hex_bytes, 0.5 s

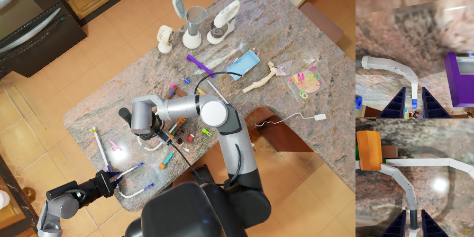R -119 907 81, 9 98 -18, -63 -8 -78, 20. L -284 934 -125, 47 85 25, -48 0 88, 22. Camera 960, 0 99 17, 100 0 0

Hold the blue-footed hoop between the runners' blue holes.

800800800800800800CB08117FD8AD800800800C88
